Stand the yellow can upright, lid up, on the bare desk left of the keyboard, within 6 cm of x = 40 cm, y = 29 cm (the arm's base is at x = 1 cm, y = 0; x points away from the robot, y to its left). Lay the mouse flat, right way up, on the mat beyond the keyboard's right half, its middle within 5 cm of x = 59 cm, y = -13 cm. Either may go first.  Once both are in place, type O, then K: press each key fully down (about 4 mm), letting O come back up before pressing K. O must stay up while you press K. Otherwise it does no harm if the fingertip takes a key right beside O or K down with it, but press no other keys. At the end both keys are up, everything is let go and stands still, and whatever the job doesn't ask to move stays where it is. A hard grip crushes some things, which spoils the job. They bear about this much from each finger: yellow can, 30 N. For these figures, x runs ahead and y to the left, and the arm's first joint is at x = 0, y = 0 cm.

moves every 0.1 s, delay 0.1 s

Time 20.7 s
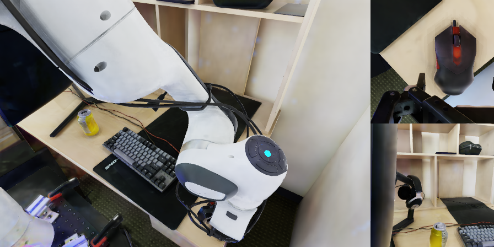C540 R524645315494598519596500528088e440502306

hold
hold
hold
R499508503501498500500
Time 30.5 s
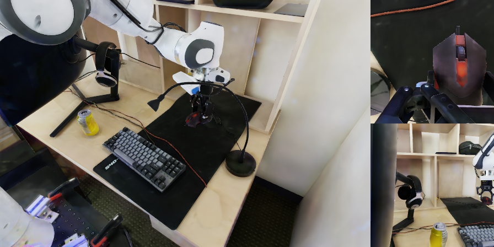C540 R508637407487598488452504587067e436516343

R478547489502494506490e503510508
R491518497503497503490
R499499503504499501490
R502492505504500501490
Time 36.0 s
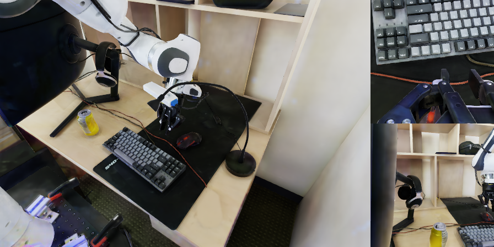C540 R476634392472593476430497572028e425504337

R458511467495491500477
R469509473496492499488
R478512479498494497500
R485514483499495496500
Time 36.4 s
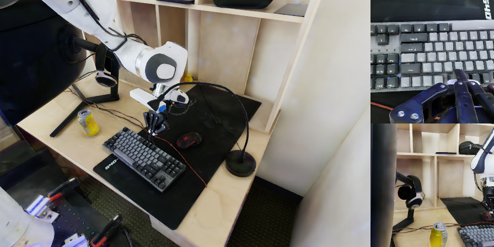C540 R463637385469590469425497566000e422501336

R489516485500496496500
R490515486500497496500
R492514488500497496500
R494512490500497496500
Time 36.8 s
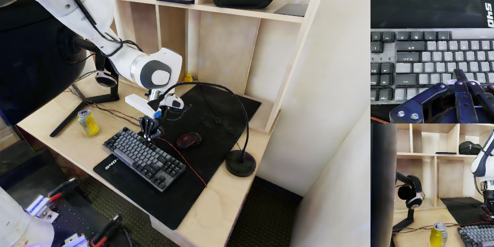C540 R460641382469590468424497565000e421501336

R495511492500497496500
R496511492500497496500
R496512492500497496500
R496512492500497496500
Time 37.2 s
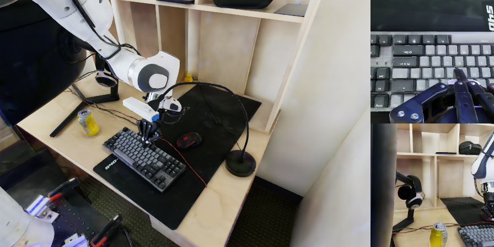C540 R458643381469589468423497564000e421501336

R498510493500498496500
R500508495500498496500
R501507496500498496500
R501506496500498496500
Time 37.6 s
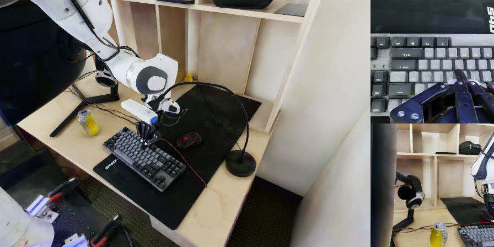C540 R457644380469589467423497564000e421501336

R501506496500498496500
R501505496500499496500
R500503496500499497500
R501500497
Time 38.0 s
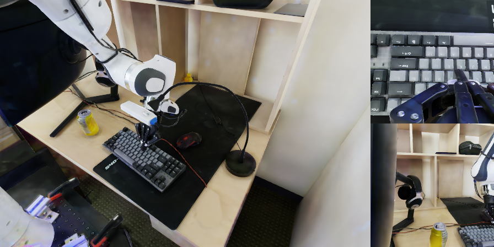C540 R457646380472590467422498562000e421501336

R501498498
R501497499
R501496499
R500497500
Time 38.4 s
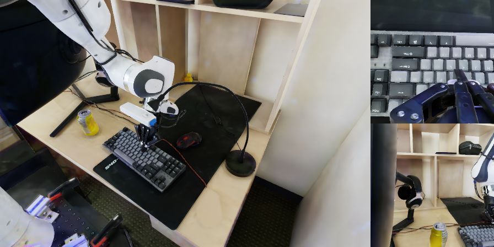C540 R457647380473591467422499562000e421501336

R500497500
R499498499
hold
hold
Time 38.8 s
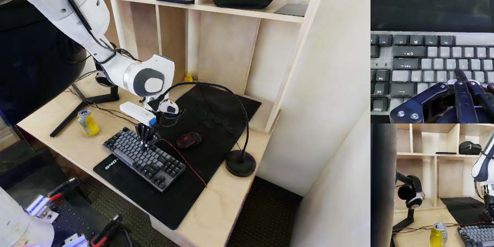C540 R458646380474591467422500562000e420501336

hold
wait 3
R500504500
R499508499
R499508500
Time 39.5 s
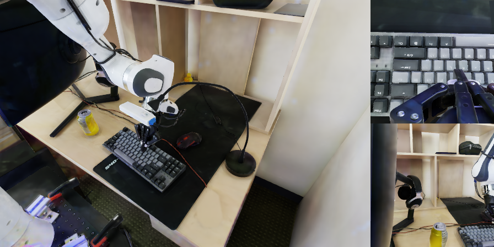C540 R457646379473591467422500562000e420500336

R500511500
R501513502
R502514502
R502516503
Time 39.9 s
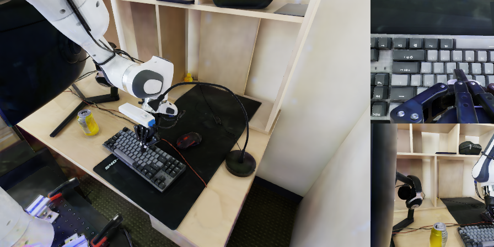C540 R457647379473591467422500562000e420501336

R502517503
R502517503
R502514503
R502511503
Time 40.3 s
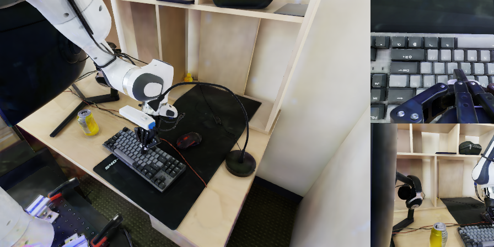C540 R457650378473591467422500562000e421502337

R502508504
R502507504
R502507504
R502506504
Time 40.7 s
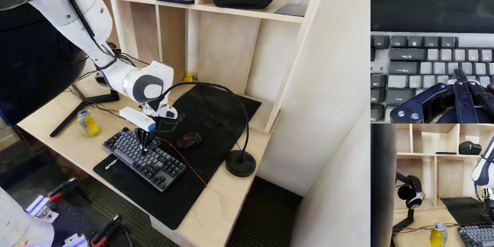C540 R457650378474591467422500562000e421502338

R502504504
R502504504
R502506504
R502507504
R502507504
R502507504
R502507504
R502507504
R502507504
R502507504
R502507504
R502507504
R502494504
R502481504
R496482502
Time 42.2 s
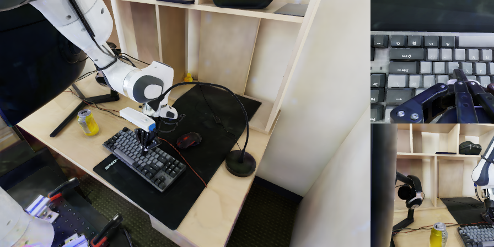C540 R457650379474591468422500562000e421502338

R490484498
R485487495
R483490492
R482491491
